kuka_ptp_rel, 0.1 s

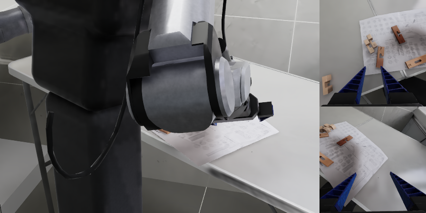R joints 42 -39 18 -141 -7 30 -96, 228 -195 84, 71 30 -63, 52 -83 20, 103. L joints 33 22 -15 -147 10 67 91, 226 192 68, 54 -17 -82, -33 -94 -2, 46. Camera -636 -734 643, 66 60 -46, 67 -74 0

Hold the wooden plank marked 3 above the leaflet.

R: PTP_REL {A1 -1.41, A2 -1.80, A3 0.92, A4 -0.26, A5 -0.08, A6 1.01, A7 -1.19}
L: PTP_REL {A1 -3.21, A2 0.00, A3 -0.41, A4 0.24, A5 0.84, A6 4.84, A7 0.00}
L: GRIP(45.8)
